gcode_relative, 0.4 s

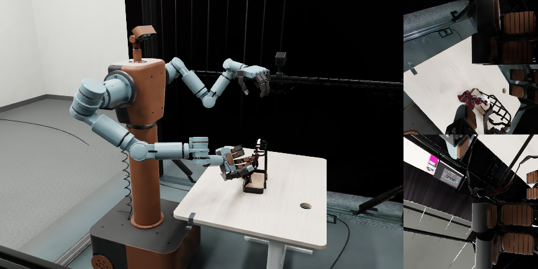R 605 -97 154, 94 -4 33, -3 -100 -3, 115, tips -76 -52 121, -111 -181 110, -86 -194 106, -14 -82 62, 5 -92 54. L 534 246 387, 0 1 -100, 97 -23 0, 77, tips -76 68 113, -90 155 115, -66 168 113, -12 82 60, 8 92 52. Camera 851 -1410 766, -32 88 -34, 94 34 0

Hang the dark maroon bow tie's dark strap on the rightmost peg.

T1 G91 G1 X-14.1 Y0.3 Z-1.5 A0.0 B0.0 C0.1 S118.0
T2 G91 G1 X0.0 Y0.0 Z0.0 A0.0 B0.0 C0.0 S79.7
